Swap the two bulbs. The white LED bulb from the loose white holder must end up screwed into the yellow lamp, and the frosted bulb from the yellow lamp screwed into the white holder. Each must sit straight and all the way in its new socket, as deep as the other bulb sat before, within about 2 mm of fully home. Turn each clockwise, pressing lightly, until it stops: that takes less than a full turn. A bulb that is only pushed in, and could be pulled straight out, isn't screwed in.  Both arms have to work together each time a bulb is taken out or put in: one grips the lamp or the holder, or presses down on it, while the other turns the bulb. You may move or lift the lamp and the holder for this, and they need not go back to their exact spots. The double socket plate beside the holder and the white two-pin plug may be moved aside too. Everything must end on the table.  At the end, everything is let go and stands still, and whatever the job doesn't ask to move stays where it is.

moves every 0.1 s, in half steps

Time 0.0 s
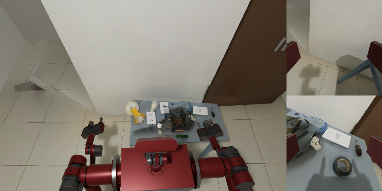C556 R611813399496538592595473515092e640809261 L398811405496538593593468517092e413821268

R480500505494498504479 L510500499504506506478
R461500512490494505479 L522502499505510512478
R425500524479488513493 L542502496511520521494
R394500532471484520500 L558500495516528529500
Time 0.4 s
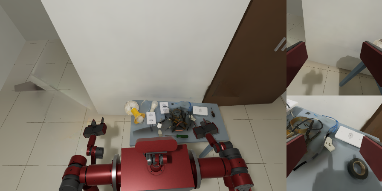C556 R599814402487549586596484524072e636814275 L405810405502530595598478504072e409820264

R380496538469484522500 L564504493516530533500
R376496539469484522500 L566502494518532535500
R374492539469482524500 L569502492518532535500
R374496537467482524500 L569504492518532535500
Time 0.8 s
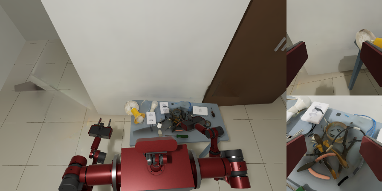C556 R571815409466565568592509537072e618821307 L419809404519519596598505480071e398818258

R374496537467482524500 L568502494518532533500
R374494537469482524500 L568502494518532533500
R372494537469482524500 L567502492518532535500
R374496537467482522500 L567502492518532535500
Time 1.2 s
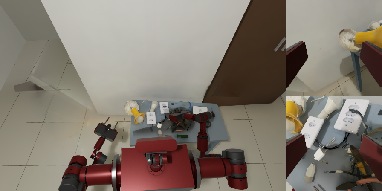C556 R543815417446571545583537543072e600816330 L434809402537513592586533461071e383816262

R376496535467482524500 L568502494520532535500
R376496535469482524500 L568500494520532535500
R374496537467482524500 L568500494518532535500
R374496535467482524500 L569502492518532535500
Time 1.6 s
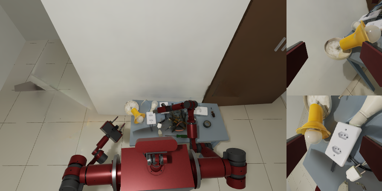C556 R515815424428567517568562539071e584806346 L450809401555513583563559449071e368813275

R384502532473486521500 L566502494520532535500
R388510530477488517500 L564502493520534535500
R407522523487492509500 L562500493518532533500
R423536516496496504500 L560500495518530531500
